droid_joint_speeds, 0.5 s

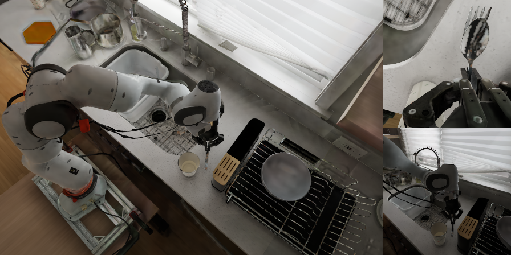R joints 20 10 -51 -122 -6 128 118, 459 -315 66, -14 -19 -97, 58 -81 7, 7. Camera 119 -528 1042, 33 30 -89, 67 -74 0

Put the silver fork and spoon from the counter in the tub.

[0.03, 0.02, 0.01, 0.04, 0.02, -0.03, 0.02, 1.00]
